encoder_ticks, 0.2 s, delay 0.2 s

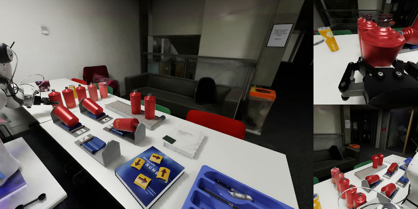R joints 66 49 7 -98 -91 107 -35, 413 556 92, 94 -15 -32, -15 -99 1, 84. Camera 107 -782 570, 72 56 -41, 62 -79 2
2799,2605,2124,934,1007,3265,1648,84

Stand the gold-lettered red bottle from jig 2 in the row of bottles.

2806,2596,2127,923,1014,3259,1650,87
